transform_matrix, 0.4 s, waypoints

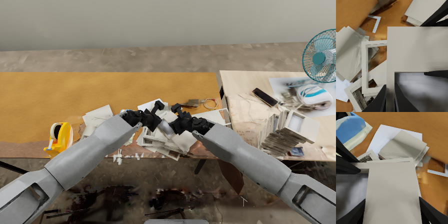R 605 32 141, 56 52 -65, 68 -73 0, 60. L 607 110 142, 44 -50 -75, -74 -67 1, 9. Base. Head 0 56. Camera 159 61 887, 56 0 -83, 0 -100 0
right matrix: 0.474 0.681 0.559 0.605 0.442 -0.733 0.517 0.032 0.762 0.002 -0.648 0.141; gripper: 0.060
left matrix: 0.511 -0.738 0.440 0.607 -0.547 -0.674 -0.496 0.110 0.663 0.013 -0.749 0.142; gripper: 0.009
base: 0.000 0.000 0.000
head: 0.000 0.980

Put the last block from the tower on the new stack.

right matrix: 0.467 0.690 0.553 0.603 0.438 -0.724 0.533 0.038 0.769 -0.007 -0.640 0.146; gripper: 0.087
left matrix: 0.513 -0.735 0.443 0.608 -0.558 -0.678 -0.479 0.115 0.652 -0.001 -0.758 0.137; gripper: 0.000
